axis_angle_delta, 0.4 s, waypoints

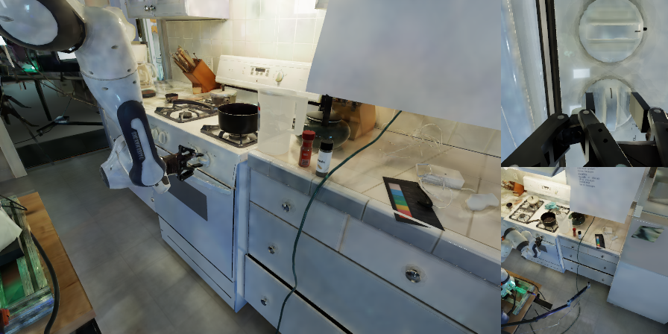R 614 -21 122, 98 2 -19, 19 -1 98, 40. Camera 128 -758 565, 64 60 -48, 70 -72 2

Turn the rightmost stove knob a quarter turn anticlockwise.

position: -3.7 -0.9 0.5; rotation: 0.52 -0.12 -0.85 0.7; gripper: 4.0
